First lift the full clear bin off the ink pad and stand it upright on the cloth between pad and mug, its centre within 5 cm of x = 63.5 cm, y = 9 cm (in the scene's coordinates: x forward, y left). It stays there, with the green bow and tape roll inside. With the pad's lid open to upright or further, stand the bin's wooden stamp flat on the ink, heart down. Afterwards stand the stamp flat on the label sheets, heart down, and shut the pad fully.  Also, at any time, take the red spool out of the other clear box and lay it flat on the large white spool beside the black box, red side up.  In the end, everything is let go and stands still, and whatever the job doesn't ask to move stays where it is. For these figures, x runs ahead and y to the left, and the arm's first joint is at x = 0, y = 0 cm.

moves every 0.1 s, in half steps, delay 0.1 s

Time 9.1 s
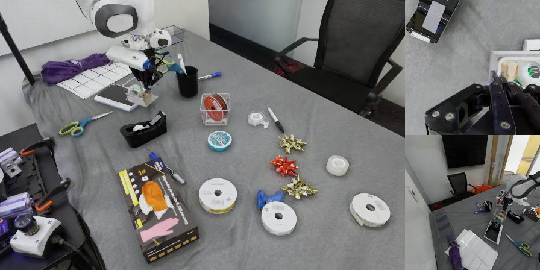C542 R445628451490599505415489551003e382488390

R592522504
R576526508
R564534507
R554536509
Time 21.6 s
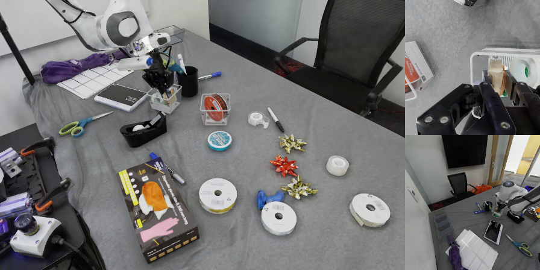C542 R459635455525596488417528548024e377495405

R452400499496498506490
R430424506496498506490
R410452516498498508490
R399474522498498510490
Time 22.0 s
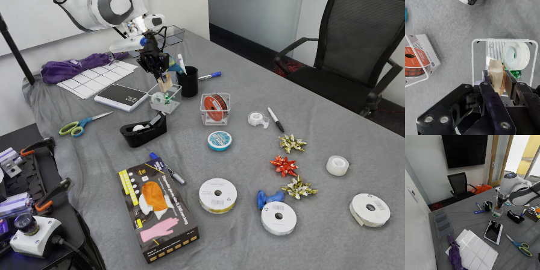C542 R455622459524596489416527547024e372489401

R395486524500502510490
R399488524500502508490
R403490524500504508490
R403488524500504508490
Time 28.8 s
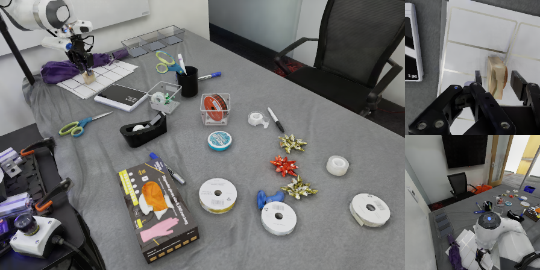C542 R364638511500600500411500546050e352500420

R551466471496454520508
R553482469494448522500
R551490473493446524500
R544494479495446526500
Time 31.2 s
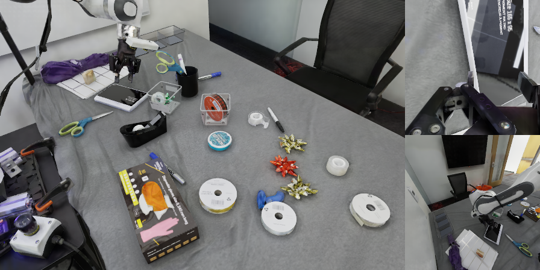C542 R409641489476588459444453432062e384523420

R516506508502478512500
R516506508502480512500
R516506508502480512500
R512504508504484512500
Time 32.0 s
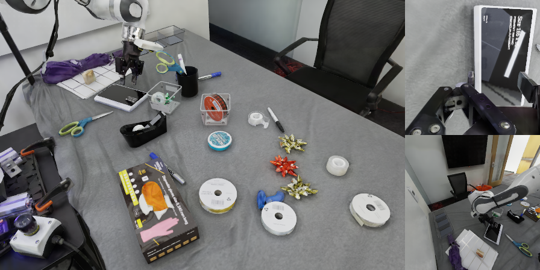C542 R414643488477586455455450426062e385529421

R496498510504494506500
R498500510504496506500
R498500506
hold
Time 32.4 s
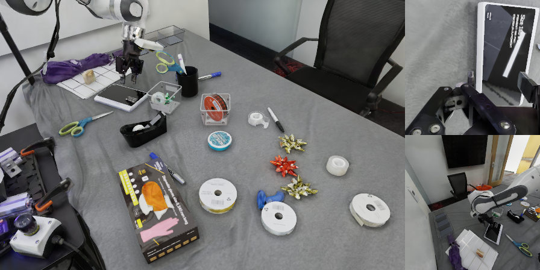C542 R413642489477586456458450424062e385530422

hold
hold
hold
hold
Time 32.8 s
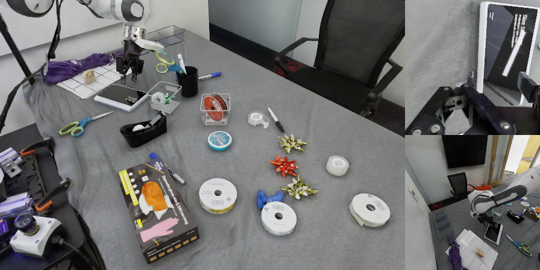C542 R414643490476586456459450424062e386530422

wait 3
R498508496
R496516492
R494524490
R494526490
R496526490
R496522490
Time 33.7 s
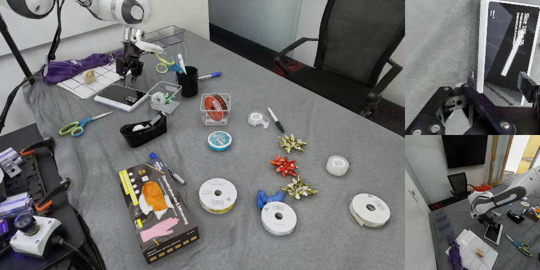C542 R413645489475586455459449424062e386531422

R498520490
R498518488
R498516486
R498512488
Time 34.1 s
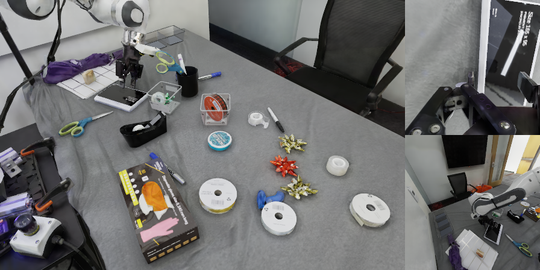C542 R412647488474586455460448424062e386532422

R500506490
R500502492
R502500494
R502500494
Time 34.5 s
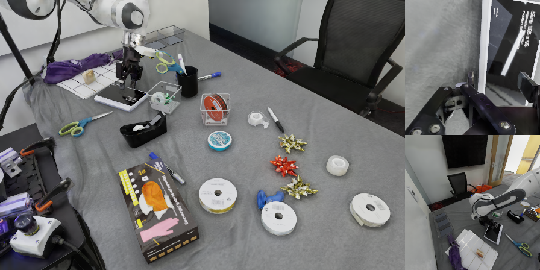C542 R412648487474586455460448424062e387532422

R502500494
R500498492
R500498490
R500498490
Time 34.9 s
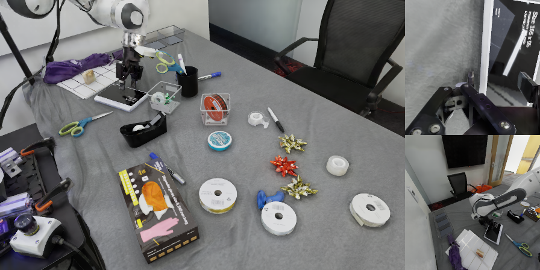C542 R412648487475586456459450424062e387531421

R500498494
hold
hold
hold
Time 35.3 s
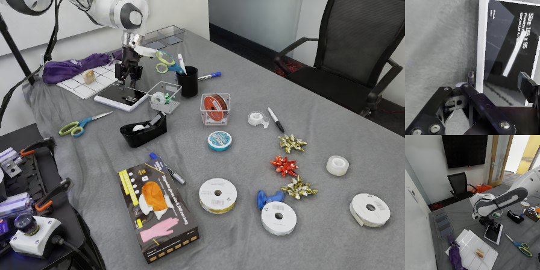C542 R412648486475586456459450424062e387529421

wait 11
R500502500
R498502498
R496502494
R494502492
R494502492
R494502490
R494502490
R494500490
R494500492
R494500492
R494498492
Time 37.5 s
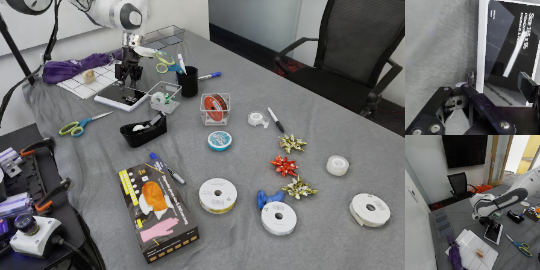C542 R412648486476587456459450424062e386529421

R494498490
R496496490
R498494492
R498492494
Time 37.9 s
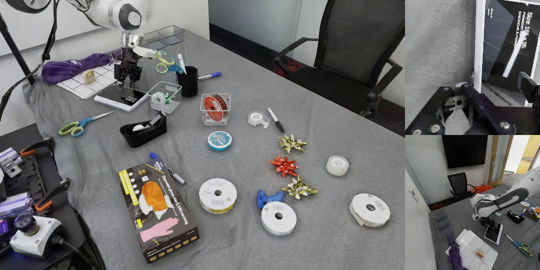C542 R411648485476587456459450424062e386528421

R500490496
R500488496
R500486496
R498484496
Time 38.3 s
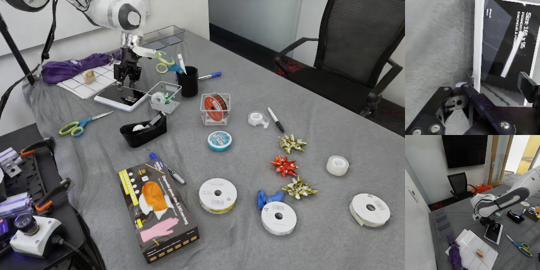C542 R411648485476587456459450424062e386527420

R498482496
R498480496
R498480496
R498478494
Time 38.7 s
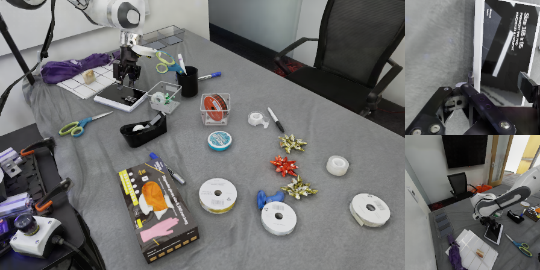C542 R411646484477587456459450424062e386525420

R496476494
R496474494
R494472494
R494476496
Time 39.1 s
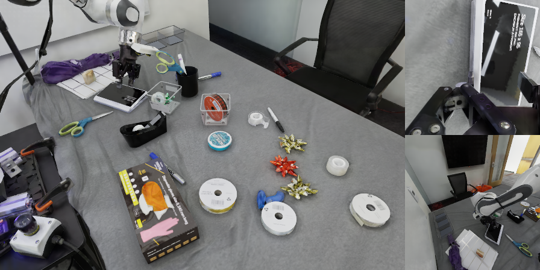C542 R411644484477587456459450424062e386523419

R494482498
R494488498
R494490498
R494492500
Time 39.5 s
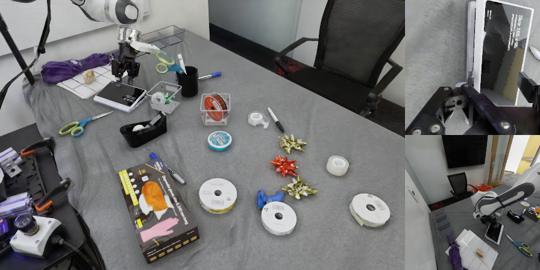C542 R411643483478587456459450424062e386522419

R494492500
R494492502
R494494502
R494494502
R494496500
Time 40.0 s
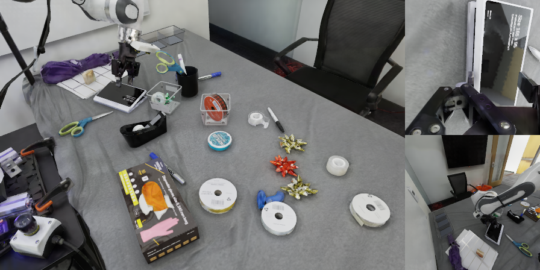C542 R411642483477587456459450424062e386521418

R494498500
R494498500
R496500500
hold
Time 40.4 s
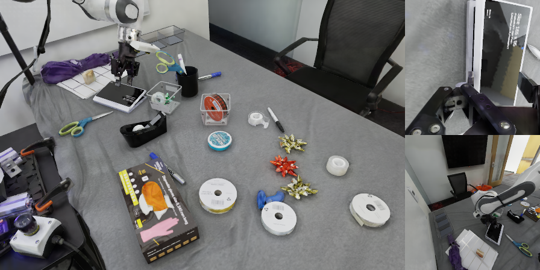C542 R410642483476587456459450424062e386521418

hold
hold
hold
R502500500500500500526
R502500500500500500526
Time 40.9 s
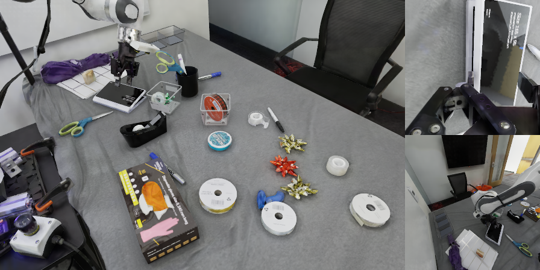C542 R410642483476586456459450424063e386521418

R502500500500500500524
R502500502500500498513
hold
hold
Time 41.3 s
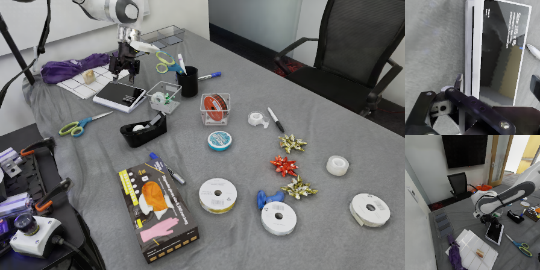C542 R410641483475586456459450424088e386521418

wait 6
R502502500492500504500
R502502498486500508500
R502508498480500512500
R504518504478502513500
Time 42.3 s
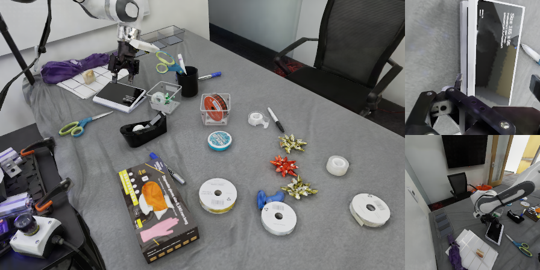C542 R409640482474584452459446426088e386523419

R502532504484502512500
R500542504492502508500
R500538504498500506500
R502526504
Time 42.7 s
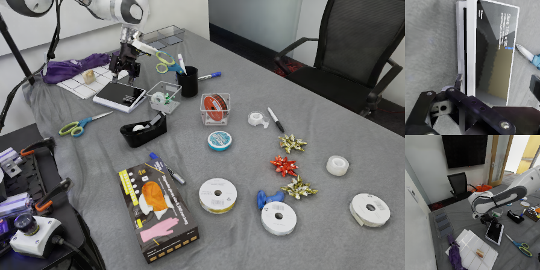C542 R409642481471579446461439431088e386530422

R502516500
R500512498
R496512492
R494514488
R492514484
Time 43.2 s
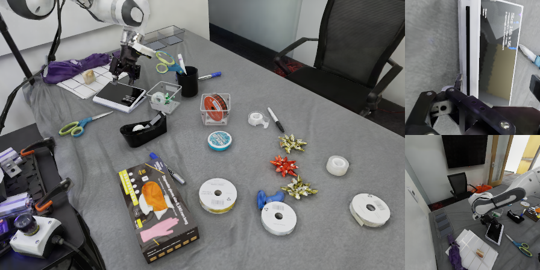C542 R409643481471579446461439431088e386532422

R490514480
R494510484
R496506486
R500504490
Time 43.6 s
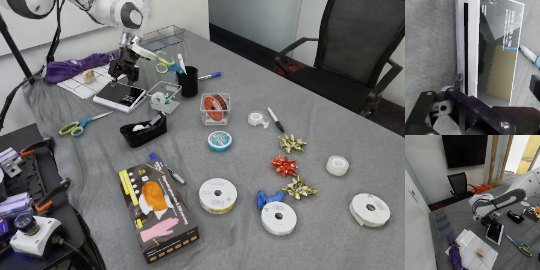C542 R407645479471578445462438432088e386531422

R502502492
R500498492
R500492490
R498488490
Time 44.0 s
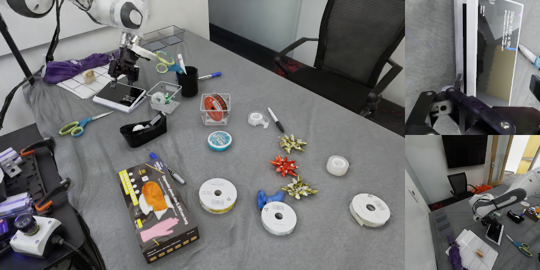C542 R407645479471578445461438432088e386531422

R496484490
R494482490
R494482490
R492478488
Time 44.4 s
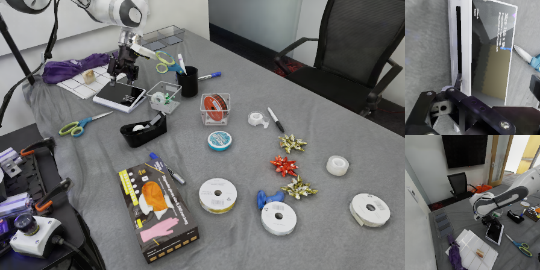C542 R408642478471579445461438432088e386528421

R492476488
R490474486
R490472486
R488468484
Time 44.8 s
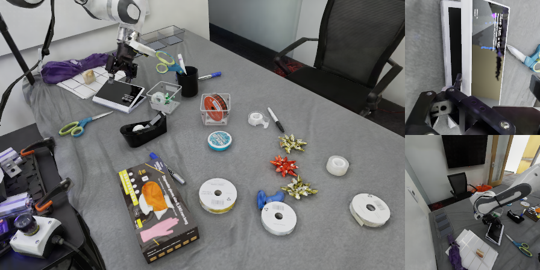C542 R407639477471579445461438432088e386524420

R486466482
R485462478
R483460474
R479458468
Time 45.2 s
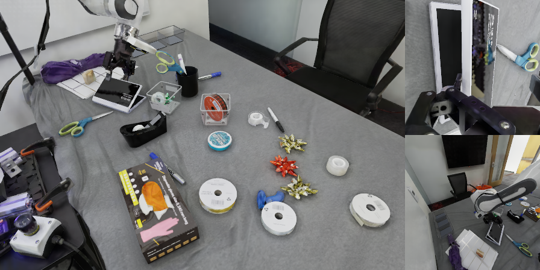C542 R406634475471579445461438432088e385519418

R475456463
R471454455
R467454449506500500500
R463464443520500492500
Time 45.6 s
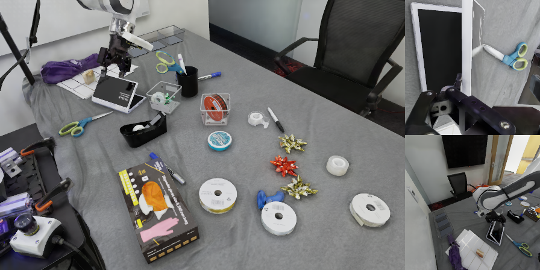C542 R404628471471579445461438432088e384511414

R459474437532500485500
R456480429540500481500
R452482421545500477500
R450488417545500475500
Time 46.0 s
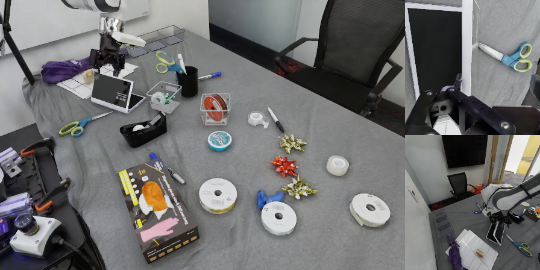C542 R401626466477588458457452423088e379496404

R452494415547500475500
R452500419545498475500
R458502427538498479500
R463502437532496481500
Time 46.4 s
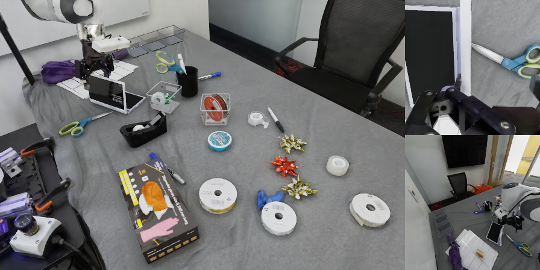C542 R395627456488597479452476416088e369482391

R473498457524496487500
R479498472518496490500
R484498482516496492500
R488498490514496494500
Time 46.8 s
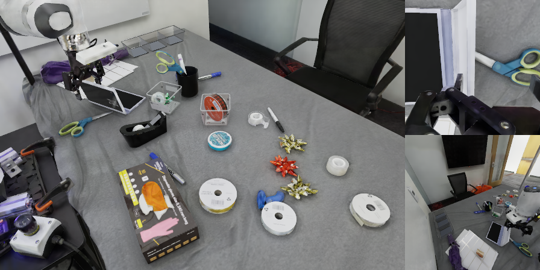C542 R392629448495599490450489414088e363476384

R488498492512496494500
R490498494512496494500
R490498496512496494500
R490500496510496494500
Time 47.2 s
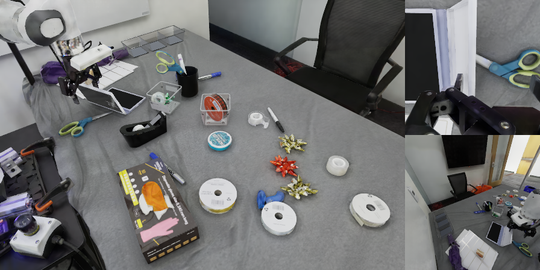C542 R390630445498600496450495414088e361475382

R494498500508496496500
R496494504506496496500
R500492508504496498500
R502492510
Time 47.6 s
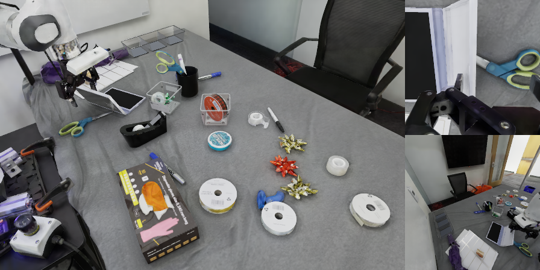C542 R389631444499600499450498414088e360474381

R502492512
R502492512
R500494512
R500496510
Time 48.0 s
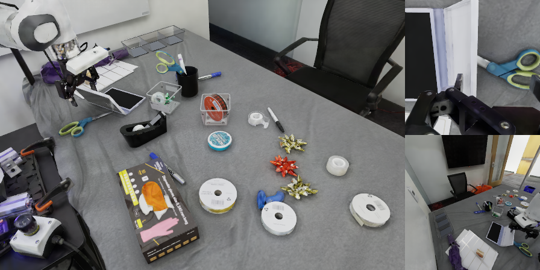C542 R389630444500600499450499413088e360474381

R502498506
R502500504
R504500502
R502500502
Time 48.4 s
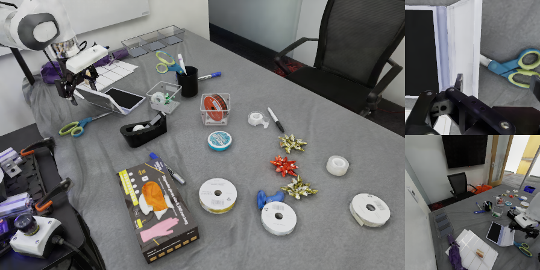C542 R389630445500600500451500413088e359474380

hold
R500500504
R500500504
hold
hold
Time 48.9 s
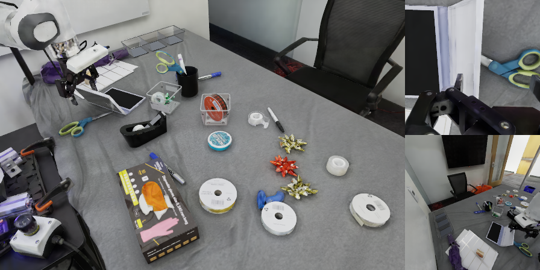C542 R389629445500600500451500413088e359474380

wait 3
R496484514
R491466526
R487460550502500506490
R484460568506500512490
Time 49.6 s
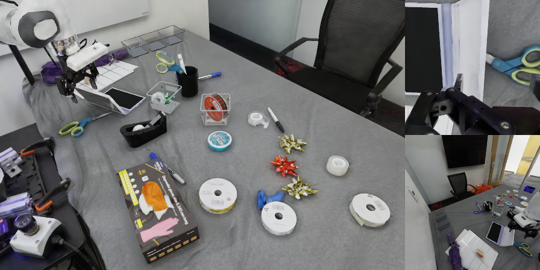C542 R389628448499600501451500413087e359474380

R486470580510498518492
R488482584509498524500
R488494588511498526500
R490504592511500530500
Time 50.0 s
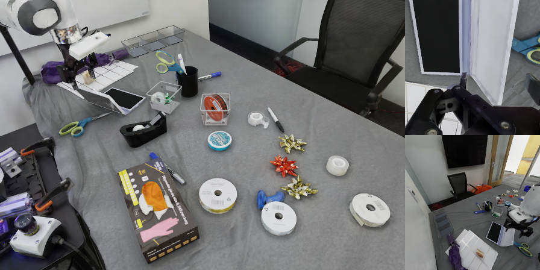C542 R386622459492599506452502413078e358474381

R488510594511500532500
R488512598513500532500
R486514598515498534500
R482518600515498536500
